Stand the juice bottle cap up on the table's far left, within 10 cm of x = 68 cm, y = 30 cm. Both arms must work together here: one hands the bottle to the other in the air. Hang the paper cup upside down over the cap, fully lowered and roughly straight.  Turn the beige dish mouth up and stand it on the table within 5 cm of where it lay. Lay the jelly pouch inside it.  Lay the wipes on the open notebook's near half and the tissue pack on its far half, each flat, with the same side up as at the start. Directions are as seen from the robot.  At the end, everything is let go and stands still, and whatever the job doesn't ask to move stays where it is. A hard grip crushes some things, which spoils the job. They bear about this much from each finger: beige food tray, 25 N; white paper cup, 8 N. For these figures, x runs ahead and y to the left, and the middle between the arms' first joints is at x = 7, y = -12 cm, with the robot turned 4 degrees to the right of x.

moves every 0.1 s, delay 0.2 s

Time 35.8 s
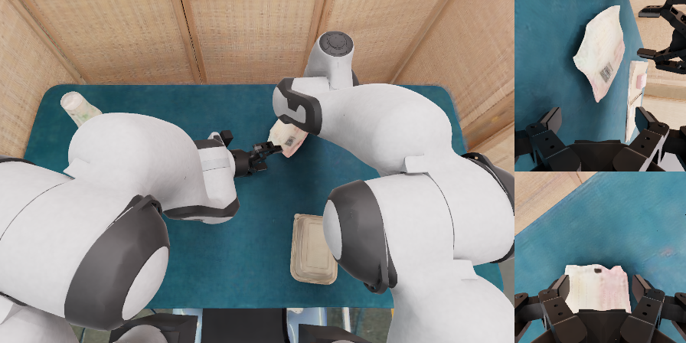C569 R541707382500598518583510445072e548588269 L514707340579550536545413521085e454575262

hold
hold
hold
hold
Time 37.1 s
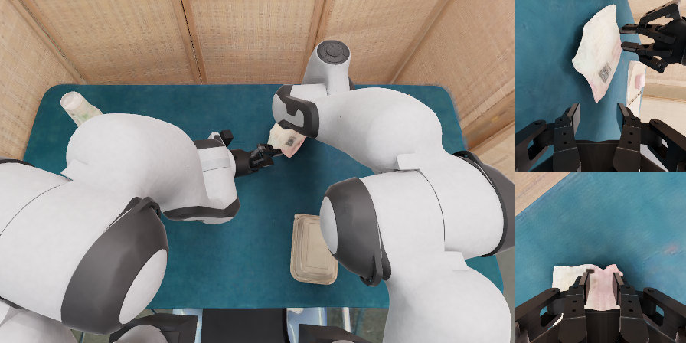C569 R541713381500599516583509445028e547591271 L515706340579550536545413521044e454575262

R498512506 L524520525
R498512506 L524516527
R498512506 L524513527
R498511505 L521511525
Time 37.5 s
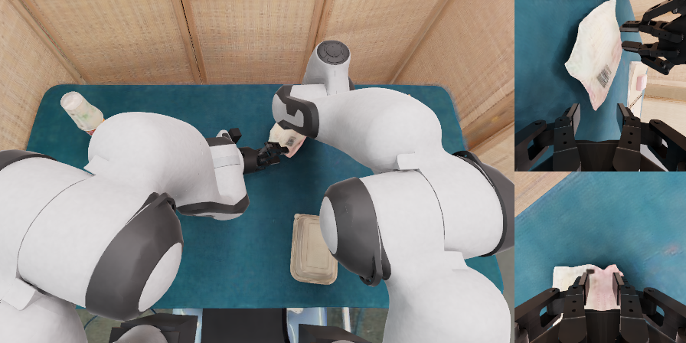C569 R541713381500599516583509445028e547591271 L520709344579550536545413520044e457578264

R499510504 L519511522
R499509503 L513510518
R499508502 L509509514
R499507501 L506508512
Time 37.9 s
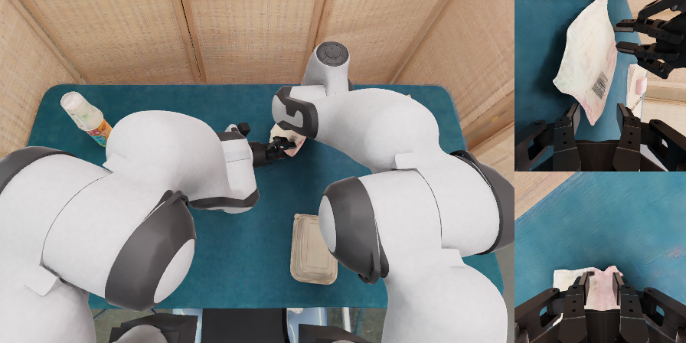C569 R541714382500598517583510445028e547592272 L525710348579550536546413520044e459581266

R499507500 L504508511
R499507500 L503508510
R499506500 L503508509
R499506499 L503507508
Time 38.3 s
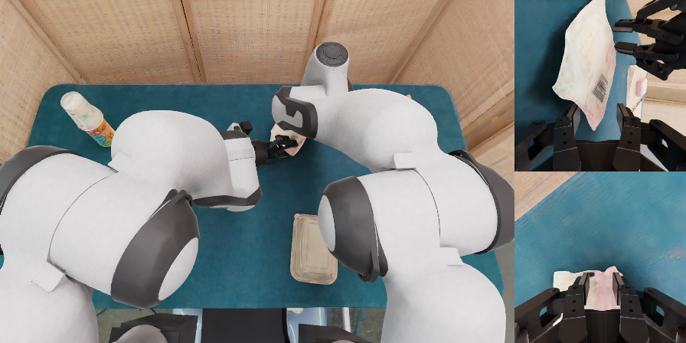C569 R541714382500598518583510445028e547592272 L526710349579550536546413520044e460583267

R499506499 L502505506
R499506499 L501503503
R499506499
R499506499 L498500499
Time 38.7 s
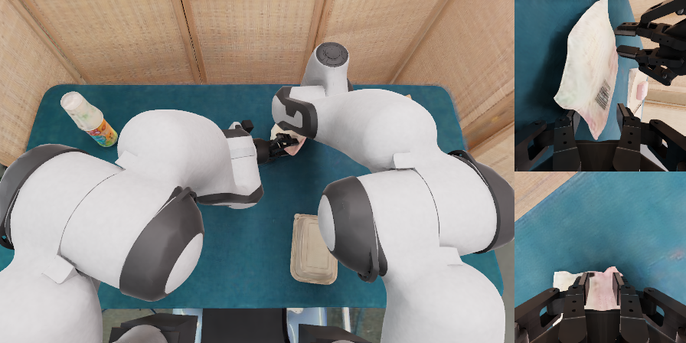C569 R541714382500598518583510445028e547592272 L527712352579550536545413521044e461585269

R499505499 L498499498
R499505499 L498499497
R499505499 L498499497
R499505499 L498499498
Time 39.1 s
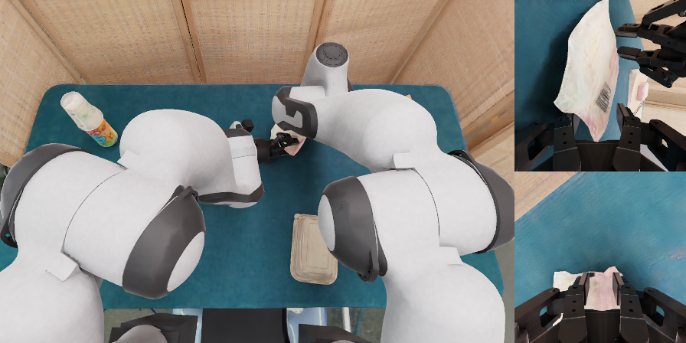C569 R541715383500598518583510445028e547592272 L527712352579550536545413521044e461585269

R499505499 L498499498
R499505499 L498499498
R499505499 L498499498
R499505499 L498499498
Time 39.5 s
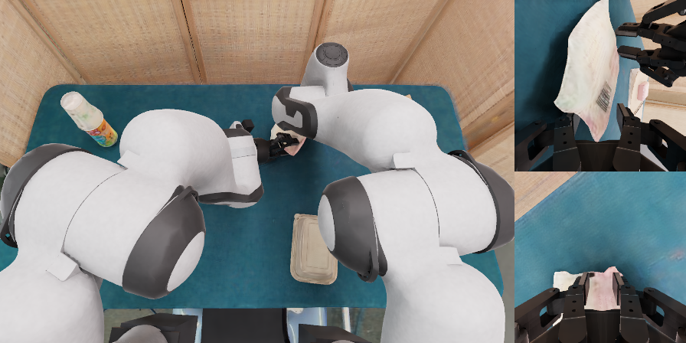C569 R541715383500598518583510445028e547592272 L527712352579550536545413521044e461585269

R499505499 L498499498500500500460
R499505499 L498499498500500500460
R499505499 L499498498500500500460
R499505499 L500497499500500500468
R499504498 L501497499501500500476
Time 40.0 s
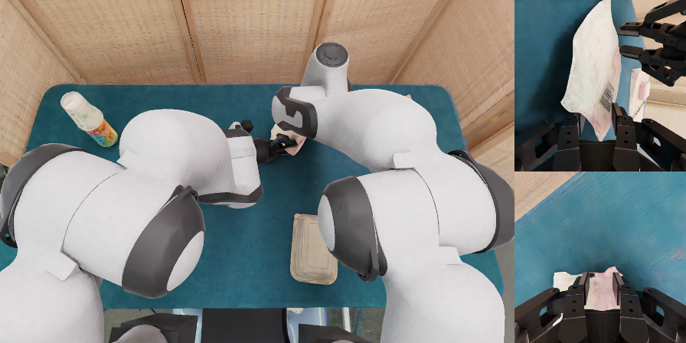C569 R541715383500598518583510446028e547592272 L527713352579550536546414522028e461585269

R499503499 L501497499501500500477
R499503499 L501497499501500500477
R499503499 L501498499
R499503499 L501498499
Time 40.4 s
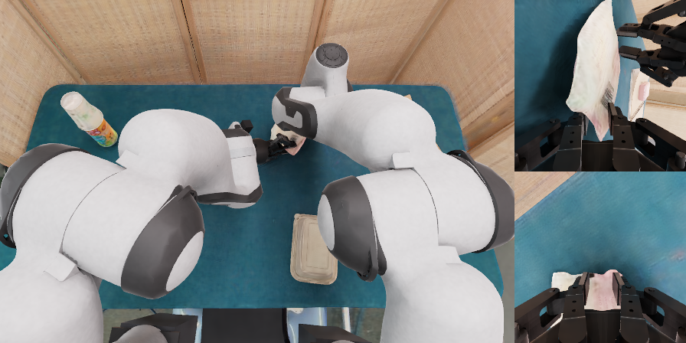C569 R541715383500598518583510445028e547593273 L527712352579550536545414522022e461585269

R499503499 L501498499
R499503499 L501499500
R499503499 L501499500
R499503499
R499503499
R499503499
R499503499
R499503499
R499503499
R499503499
R499503499
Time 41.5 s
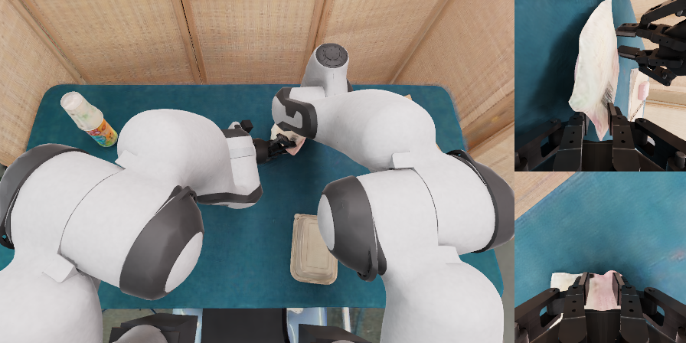C569 R541715383500598518583510445028e547593273 L527712352578550536546414521022e460585269

R499503499
R499503499
R499503499
R499503499
R502493497
R504483496499500500500
R512459492498499500500
R519435489497499500500
R530416478496498500500 L500490500
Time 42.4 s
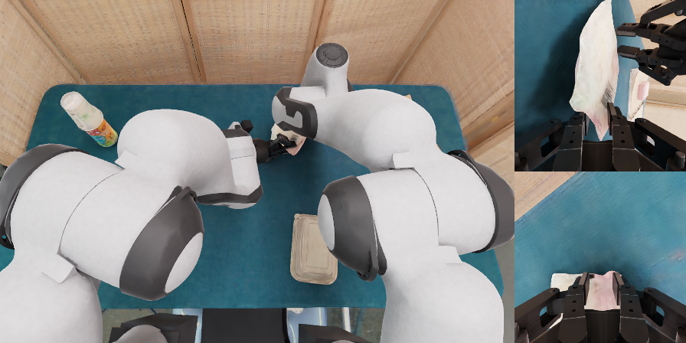C569 R541715383500598518583510445028e548592272 L527712351579550536546413521021e461584268

R538405467495497500500 L499482501
R548414449494496501500 L511464497499504500490
R555429433494496501500 L525450491498508501490
R559449421494496501500 L548456482497515501490
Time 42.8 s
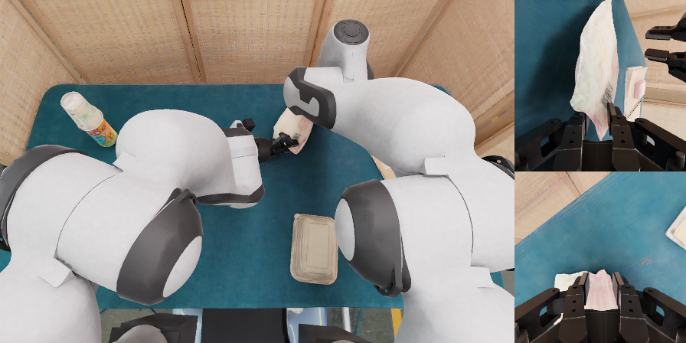C569 R550698382501599516583508445028e551584267 L529709352579549536545413519021e461583267

R559464414494496501500 L566469476497519501490
R558471411494496501500 L578486474497522502490
R557472410495496501500 L583501476497523502490
R557471411495496501500 L584510481497521503490
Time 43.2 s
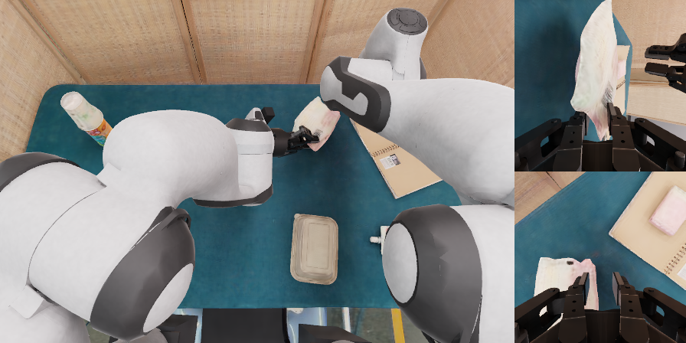C569 R569685367501599512584505446028e558571254 L544694346584548524547412511021e461578262

R557469412496496502500 L585515486498519503490
R556469413496496502500 L586519489498516502490
R555469414496496502500 L587520491498514502490
R553470416497496502500 L588521492498512502490
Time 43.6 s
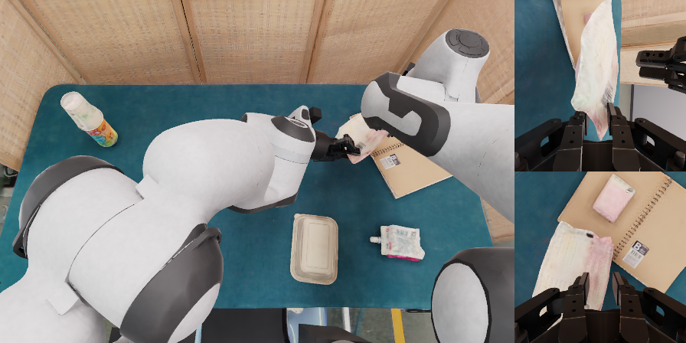C569 R589681347502600508585502447028e563563241 L569691335587549503549413500021e469583261

R553471417497496502500 L588522493498511502490
R551472418497496502500 L578528496499508502490
R550472419497496502500 L568535500499506502490
R543474427497496502500 L548546507499503502490
